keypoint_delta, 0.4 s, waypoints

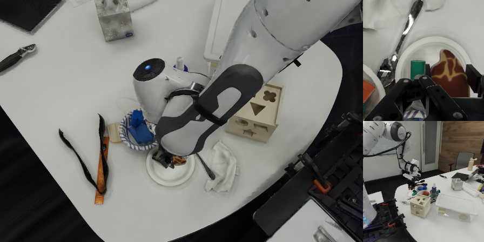R -12 824 299, 16 97 -20, -53 -9 -84, 52. Camera 918, 0 89 45, 100 0 0

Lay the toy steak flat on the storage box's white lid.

R573439642484496469529503534
